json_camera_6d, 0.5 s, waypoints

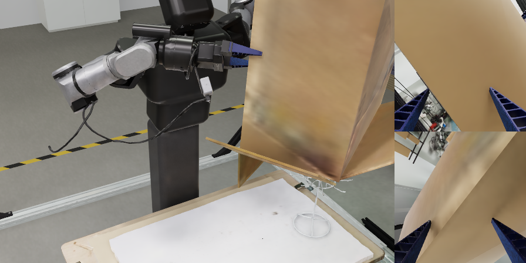R 150 -181 1210, 98 16 -9, 8 10 99, 103. L 416 -373 1531, 11 25 -96, -80 59 6, 103. Camera 1223, 0 -86 -50
{"right": {"position": [0.150, -0.181, 1.210], "rotation": [-0.172, 0.981, -0.088, 0.076, 0.103, 0.992], "gripper": 0.103}, "left": {"position": [0.416, -0.373, 1.531], "rotation": [-0.585, -0.766, -0.268, -0.803, 0.592, 0.061], "gripper": 0.103}}

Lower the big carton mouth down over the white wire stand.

{"right": {"position": [0.168, -0.203, 1.228], "rotation": [-0.121, 0.986, -0.115, 0.033, 0.120, 0.992], "gripper": 0.103}, "left": {"position": [0.398, -0.370, 1.534], "rotation": [-0.604, -0.756, -0.252, -0.794, 0.599, 0.105], "gripper": 0.103}}
